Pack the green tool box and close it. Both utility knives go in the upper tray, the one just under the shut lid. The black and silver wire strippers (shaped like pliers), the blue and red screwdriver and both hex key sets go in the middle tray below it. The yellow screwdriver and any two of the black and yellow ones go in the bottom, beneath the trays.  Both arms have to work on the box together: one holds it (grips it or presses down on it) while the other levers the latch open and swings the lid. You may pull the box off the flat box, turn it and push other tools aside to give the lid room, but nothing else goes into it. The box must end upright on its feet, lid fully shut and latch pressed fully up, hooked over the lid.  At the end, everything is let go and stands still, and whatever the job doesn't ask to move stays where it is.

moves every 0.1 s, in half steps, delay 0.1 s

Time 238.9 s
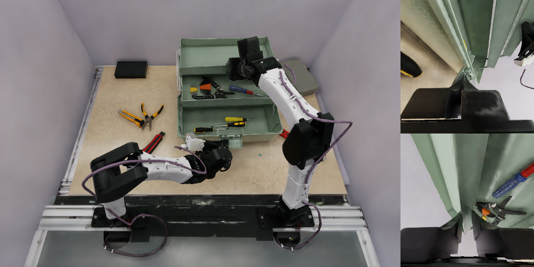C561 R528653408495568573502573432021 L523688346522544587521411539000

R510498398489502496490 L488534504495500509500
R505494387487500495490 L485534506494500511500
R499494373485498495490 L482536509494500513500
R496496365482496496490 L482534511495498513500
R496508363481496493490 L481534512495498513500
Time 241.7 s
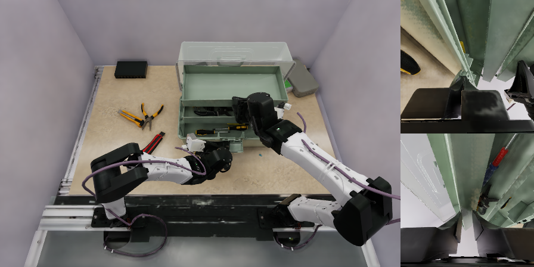C561 R531653367492551586499586449024 L524688345524543587520410539000

R503550486486504491490 L482534511495498513500
R503550486486504491490 L482534511495498513500
R503550486486504491524 L482510498497500516500
R503550486486504491524 L482488485495502520500
R502524482490502492522 L482462473497502522500
R502476482497500497500 L484434461499504523500
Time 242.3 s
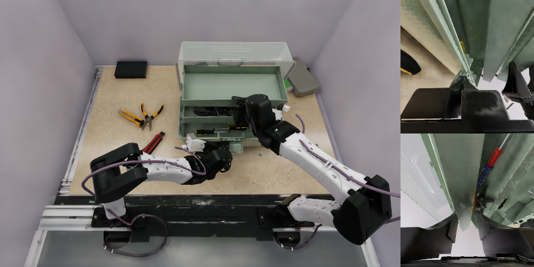C561 R531656367493553585499585447045 L523688344523545587522411540000

R504444476500498500500 L468414457503504522500
R503416472504496501500 L457394458506506515500
R521410458504484489500 L426398475504516525540
R537414449504474476500 L402414490503528539540
R566440432497456453500 L382444498499544559540
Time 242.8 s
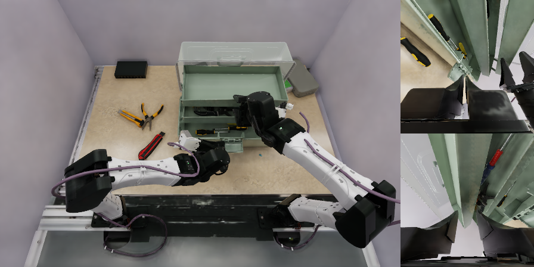C561 R532650364493554584503584446046 L515675337522548585535415539022

R589464421491444434500 L368472503494556574527
R595480414489436427500 L369490499488566583523
R586488409489428428500 L374500491486572588513
R562494418491432440500 L377514483486578588500
R544492428494440451500 L381514484488582585500
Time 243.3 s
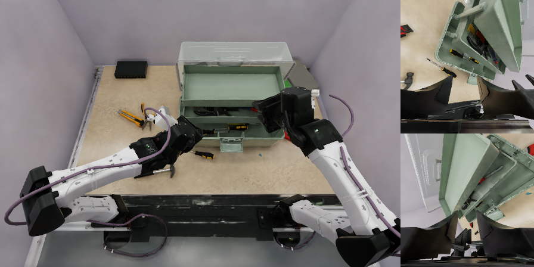C561 R550646353491561578544573448046 L488668341520560577574439528064

R516488448498454470500 L377520489501588570500
R502480465502468482500 L373526494514596558500
R495474479505478491500 L374546497524600548500
R496468486508486496500 L384562500529604546500
R497464490509490499500 L409558511531604538500
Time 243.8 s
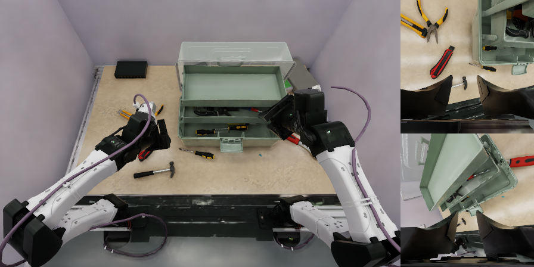C561 R554649346486568572565561454046 L457679341521573565597477495065

R498462495510494501500 L428550520536602531500
R499466497510496501500 L452528524535590522500
R501478498506498502500 L468514525535580516500
R501492498 L496494524531560509500
L512484521527544503500
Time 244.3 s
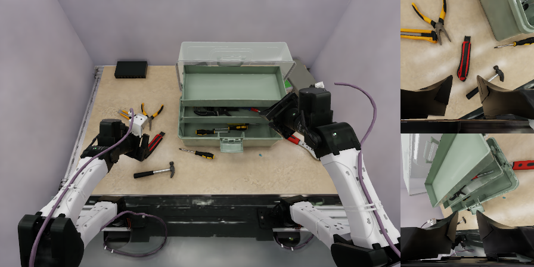C561 R554644345483565574566563460046 L438693342534574558587497451065

R500504500 L521478518522528499500
R499504502 L519476517516520495500
R499504502 L518478515515514494500
L516480514513512494500
L513482513510508495500
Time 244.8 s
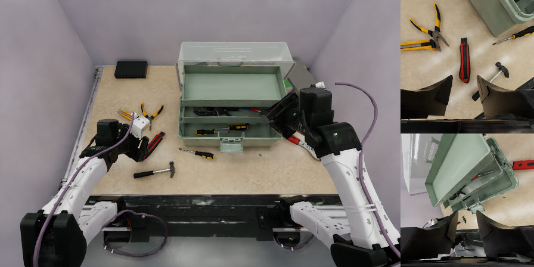C561 R554644345483565574566563460046 L440692343539572558582501443065

L509486510508504496500
L504490506
L501494503
L499496502
hold
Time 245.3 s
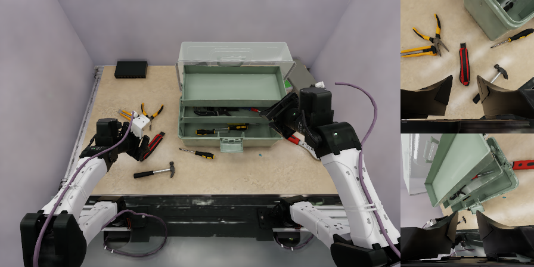C561 R554644345483565574566563460046 L441690344543568559580502440065

hold
hold
L505522504
L509546510
L513570513
L514582513
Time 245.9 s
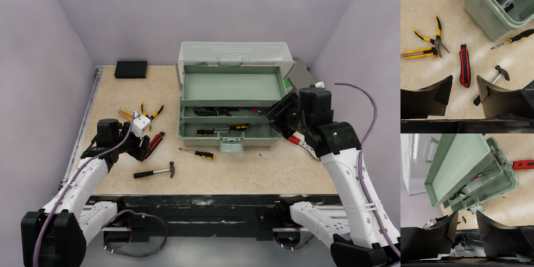C561 R554644345483565574566563459046 L442692345543567560580502440065

L511562518
L505540523504494501500
L502522526506494500500
L502524520504494499500
L501532511502494501500
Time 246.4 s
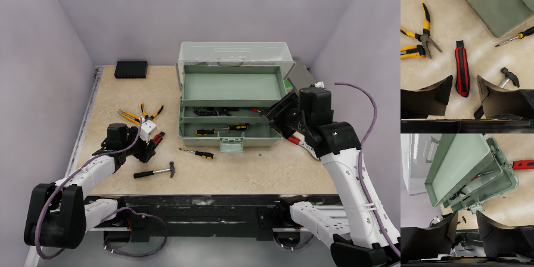C561 R554644345483565574566563459046 L444703347544568558579501439065

L502536507499494502500
L500526506499494502500
L498516506499494502500
L497508503499494502500
L496510499497494501500
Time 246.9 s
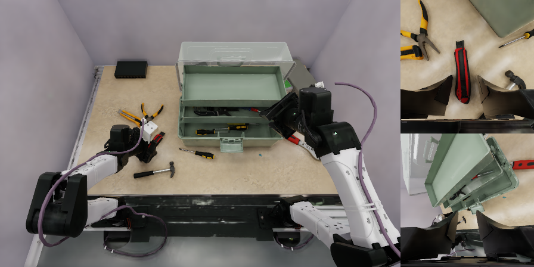C561 R554644345483565574566563459046 L445707348544567559579502439065

L495512496496494501500
L496512494496496501500
L498510495496498501460
L499504497497498501460
L500502500500500500460
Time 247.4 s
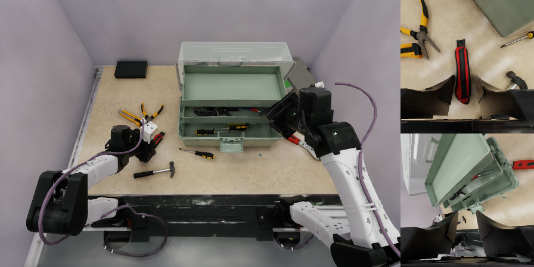C561 R554644345483565574566563459046 L444708348542568559581501441046

L501502498500500500462
L501502498500500500462
L501502498500500500462
hold
hold
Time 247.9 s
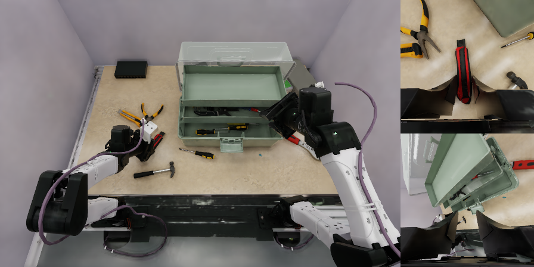C561 R554644345483565574566563459046 L444708348542568560581502441039

hold
hold
L494468492
L490436486
L498390493499504502490
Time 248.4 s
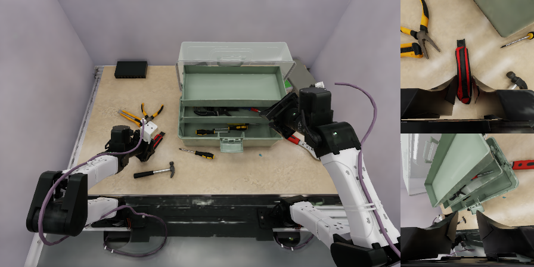C561 R554644345483565574566563459046 L444707347542569559581501441039

L507348515505510504490
L519322536507516504490
L528322535504520508490
L533330526499522508490
L535336522497524509490
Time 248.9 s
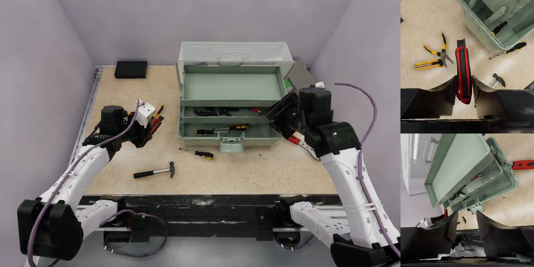C561 R554644345483565574566563459046 L447678353544566561578505437039

L532340524496524511490
L532338524498524512490
L547344529500528513490
L561352532504532514490
L590390539507544517490
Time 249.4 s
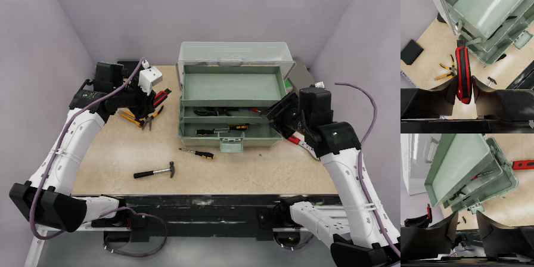C561 R554644345483565574566563459046 L457646363550567556568510427039

L611424547512554521490
L633470544516562522490
L644494541519566524490
L637508520523564520490
L628506508525560515490
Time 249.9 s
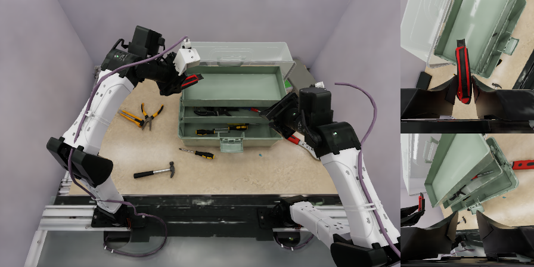C561 R554644345483565574566563459046 L484638374559570540537521410039

L596496497524548510490
L575484498523538506490
L540474501521524501490
L514470503515514499490
L501466504512508496490
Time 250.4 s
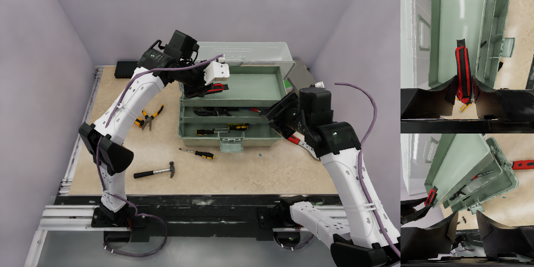C561 R554644345483565574566563459046 L502643374563572529511529405039

L496466505512506496490
L497466503510504495490
L499466504510504495490
L499468502508504494490
L500472500508504496490
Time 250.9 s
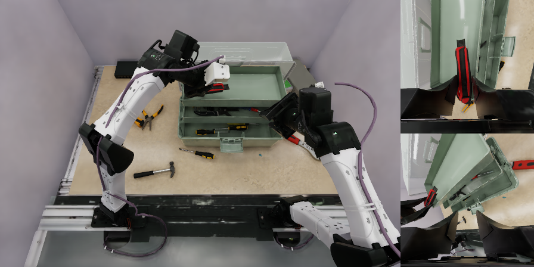C561 R554644345483565574566563459046 L503642374563571530509532406039

L499482497
L499492496
L499496496
L499500496
hold
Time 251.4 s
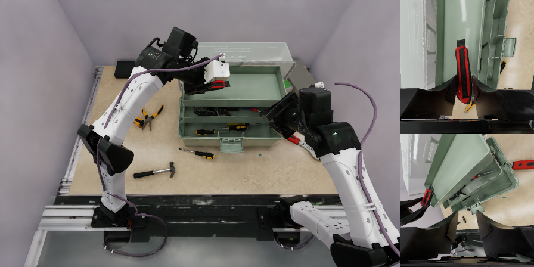C561 R554644345483565574566563459046 L503639374564570531508534406039

hold
hold
L503516510
L506534519498498499490
L509552530
L510564544
